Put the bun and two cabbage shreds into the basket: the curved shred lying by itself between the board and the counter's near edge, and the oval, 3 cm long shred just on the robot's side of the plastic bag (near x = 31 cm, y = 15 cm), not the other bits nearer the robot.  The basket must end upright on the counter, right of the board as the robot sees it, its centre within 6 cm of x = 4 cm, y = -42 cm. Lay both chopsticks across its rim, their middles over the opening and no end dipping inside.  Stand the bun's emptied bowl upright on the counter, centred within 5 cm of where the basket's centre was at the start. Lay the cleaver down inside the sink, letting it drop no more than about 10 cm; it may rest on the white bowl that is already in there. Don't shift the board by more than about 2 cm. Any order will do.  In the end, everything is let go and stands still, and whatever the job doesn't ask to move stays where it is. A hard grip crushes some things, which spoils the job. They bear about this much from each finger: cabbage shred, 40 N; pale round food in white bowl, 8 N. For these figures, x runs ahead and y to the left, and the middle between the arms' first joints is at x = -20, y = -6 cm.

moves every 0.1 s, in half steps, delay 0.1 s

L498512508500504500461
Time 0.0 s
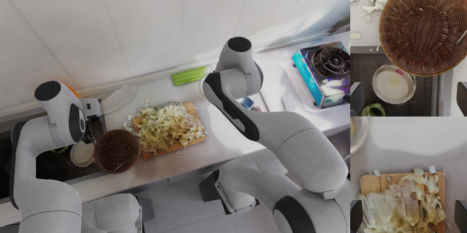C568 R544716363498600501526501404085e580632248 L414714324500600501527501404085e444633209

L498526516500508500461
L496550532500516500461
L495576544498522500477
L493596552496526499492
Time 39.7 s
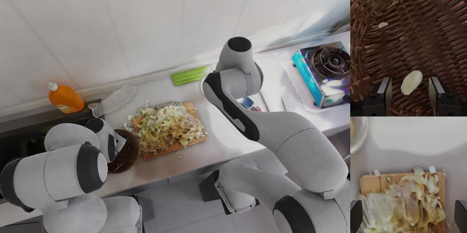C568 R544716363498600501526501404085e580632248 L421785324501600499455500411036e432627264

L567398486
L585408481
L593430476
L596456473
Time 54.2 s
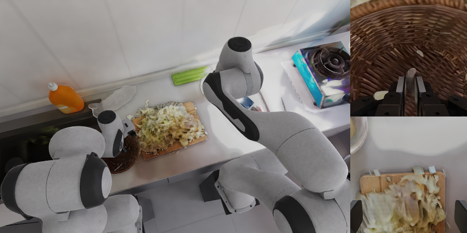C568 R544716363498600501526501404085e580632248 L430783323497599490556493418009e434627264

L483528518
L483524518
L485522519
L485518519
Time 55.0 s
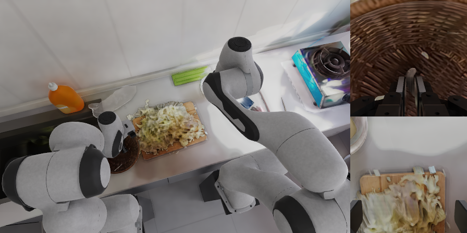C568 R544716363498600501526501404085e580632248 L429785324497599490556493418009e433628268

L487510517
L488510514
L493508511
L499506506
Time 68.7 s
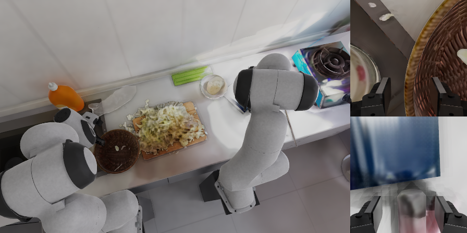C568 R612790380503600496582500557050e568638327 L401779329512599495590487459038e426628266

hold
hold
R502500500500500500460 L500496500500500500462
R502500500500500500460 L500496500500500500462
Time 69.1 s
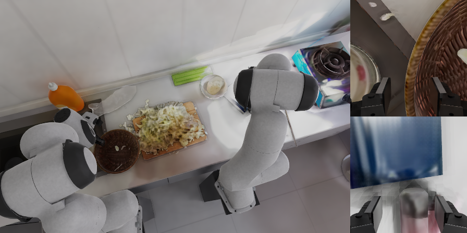C568 R612790380503600495582500557041e568638327 L400779329512599495590487459030e426628266

R502500500500500500460 L500498500500500500463
R502500500500500500466 L500498500500500500478
R500502500500498500474 L500500498498500500491
R500500502500498500474 L502500499498500500491
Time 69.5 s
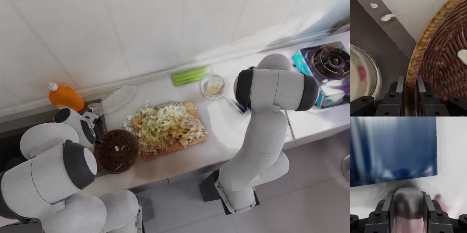C568 R612790380503600496582500557026e568638327 L400779329512599495590488459009e426628266

R500500502500500500474 L502500499498500500491
hold
hold
hold
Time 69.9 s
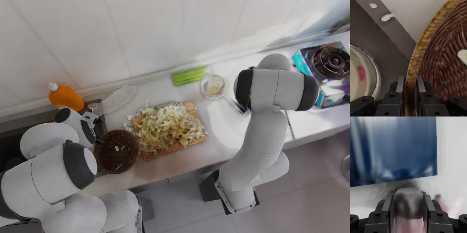C568 R612790380503600496582500557026e568638327 L401779329512599495590487459009e426628266

hold
hold
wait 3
R503490503 L498484501
R507480506 L500470500
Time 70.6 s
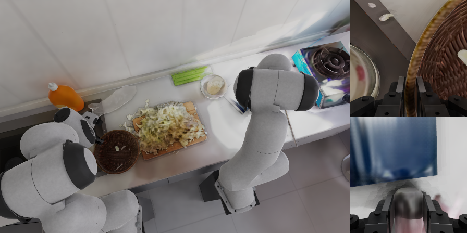C568 R612790380503600496582500557026e569637326 L401779329512599495590487459009e427627264

R533450525 L506428501
R559420544 L510388501
R557400550500516500490 L531366502
R545392549502530500490 L551356503503502505491
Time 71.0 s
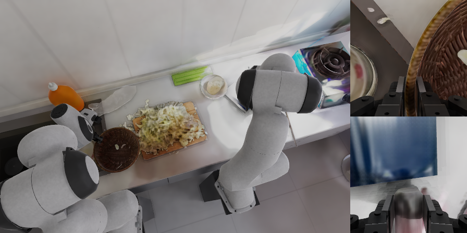C568 R619781384503600495584500555026e570635322 L403765330514599494590485460009e432626253

R519394538502542500490 L576366501502502507491
R497400528502550500490 L593380501502502507491
R486412521500548500490 L598410502502502507491
R485422517500544500490 L596436506
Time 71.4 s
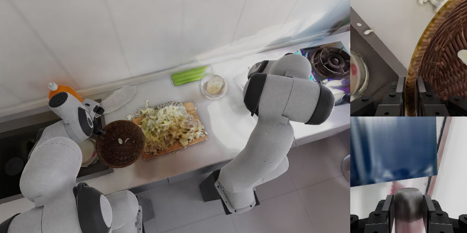C568 R621769388502600496593500537026e573632315 L414748332512599494590487460009e439625239

R490428516500540500490 L591454507
R494432515500538500490 L592476511
R498432516500538500490 L597488517
R498430516500538498490 L604496520
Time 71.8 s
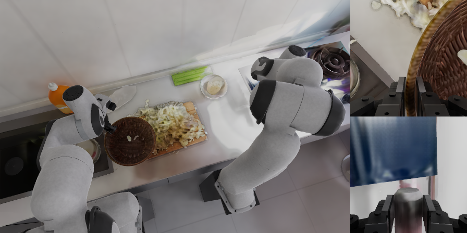C568 R620760390500600496599501515026e575629307 L429742333509599495591490459009e443626231

R498442514500532498490 L608500523
R497452512500524498490 L609500526501500494491
R498462510500518500490 L608502530501500494491
R499474506499512498490 L608504532501500494491
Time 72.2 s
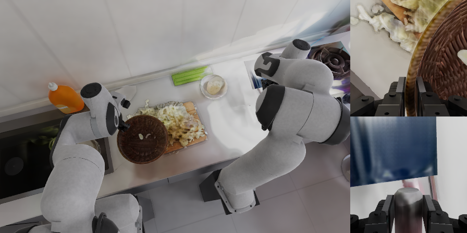C568 R619754391499600497600501504026e577627303 L441741335508600495590490458009e444626231

R500480506499508498490 L608508536500500494491
R500486506 L608512538500498494491
R500488506 L611514541500498492491
R501488504 L613516541500498492491
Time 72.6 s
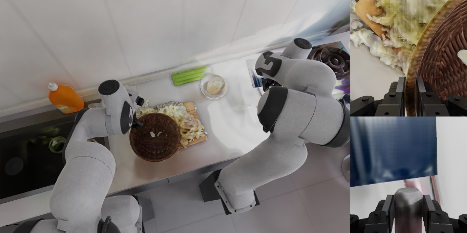C568 R619753391499600496600501502026e578627302 L457740338508600495590491458009e444626233

R501488504 L613518541500500492491
R500488506 L614516539500500492491
R499490506 L614516539498498491491
R500494502 L616516540498498491491
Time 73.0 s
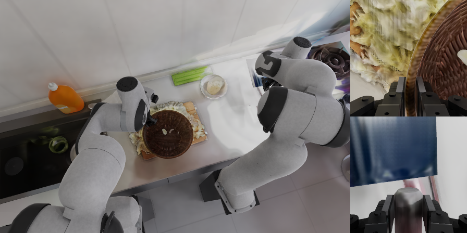C568 R619752392500600496600500501026e578627302 L471740341508600495590491458009e445625239

L616516540498498491491
L616516540500500492491
L616516540500500494491
L614516539
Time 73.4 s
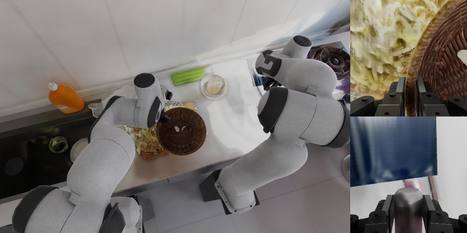C568 R619751392500600496600500500026e578627302 L486740344510599495590489459009e445625246

L611516541
L609518542
L608518544
L609520542
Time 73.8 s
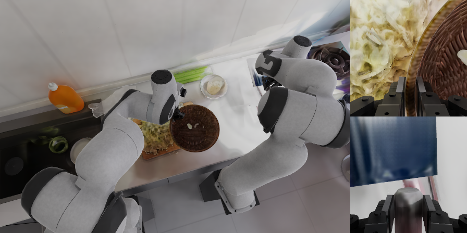C568 R619751392500600496600500500026e578627302 L501740347510599495591489459009e446626255

L611520543
L611522543
L613524541
L613524541
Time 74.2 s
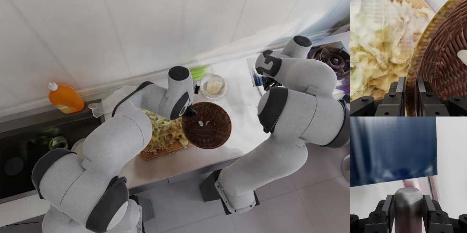C568 R619751392500600496600500500026e578627302 L513740351510599495591489459009e447628264

L611536541
L609548540
L606558537
L600574538
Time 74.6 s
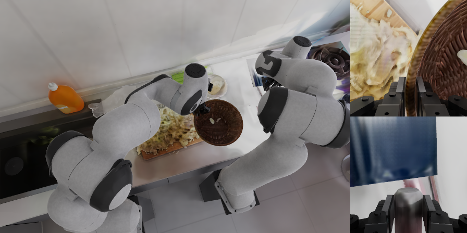C568 R619752392500600496600500500026e578627302 L527742354510599495591489459009e449632275

L593586538
L588594537
L582602535
L578606532
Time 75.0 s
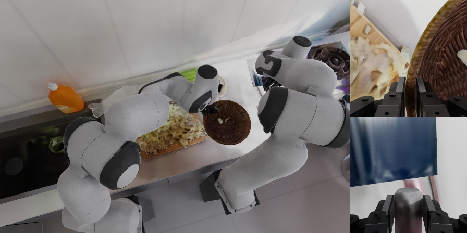C568 R619752392500600496600500500026e578627302 L539753358510599494591488459009e454639287

L575606531
L563604527
L550598523
L538588520
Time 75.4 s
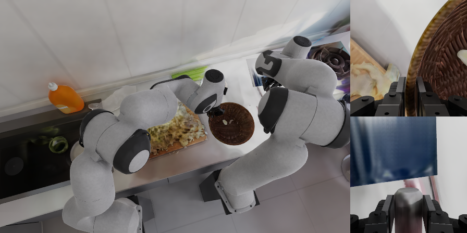C568 R619752392500600496600500501026e578627302 L545764359511599493590488459009e458646295

L530576518
L527564515
L524552512
L520546511
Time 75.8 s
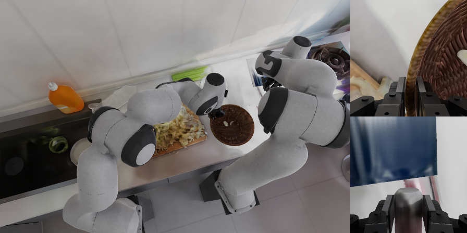C568 R619752392500600496600500500026e578627302 L547771361511599493591487460009e460651299

L518544509
L516544508
L516542508
L516544508
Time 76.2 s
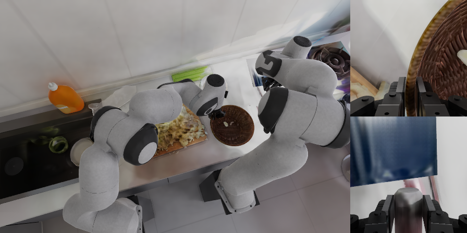C568 R619752392500600496600500500026e578627302 L548773361511599493591487460009e461652300

L516546508
L517542506
L517538506
L517532506
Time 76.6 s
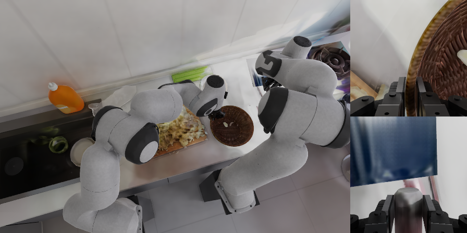C568 R619752392500600496600500500026e578627302 L548776361511599493591487460009e462653301

L515528506
L515526508
L513528507
L514526503
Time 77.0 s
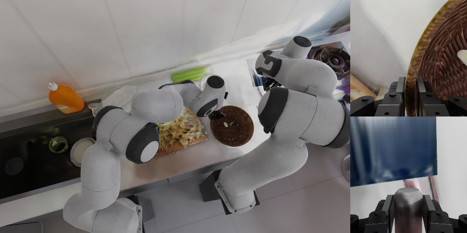C568 R619752392500600496600500500026e578627302 L549777362511599494590488459009e463655301

L510520502
L506510501
hold
L496498501
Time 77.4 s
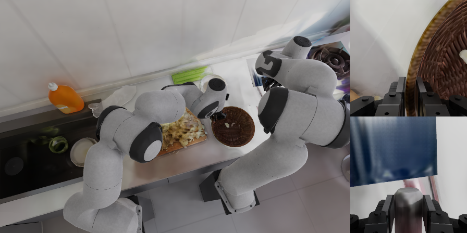C568 R619752392500600496600500500026e578627302 L550780362511599495590488458009e464656302

L494498500
L494498499
L496498499
L497498497
L497498497
L497498497
L497498497
L497498497
L497498497
L497498497
L497498497
L497498497
L497498497
L497498497
L497498497
L497498497500500500527
L497498497500500500527
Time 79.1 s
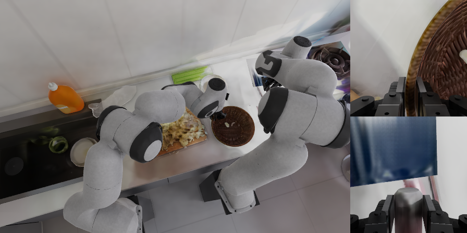C568 R619752392500600496600500501026e578627302 L550780362511599495590488459009e464656302

L496498499500500500527
L498498500500500500517
hold
hold
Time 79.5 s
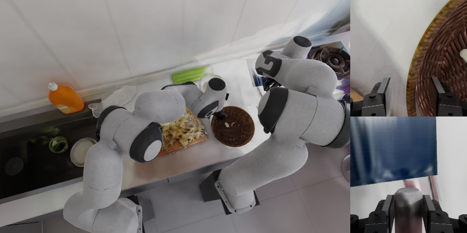C568 R619752392500600496600500501026e578627302 L550780362511599495590488459036e464656302

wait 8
L500486500
L498470501
R492500498 L491442502
R483500496 L485418500
R475498494500498500490 L482402497
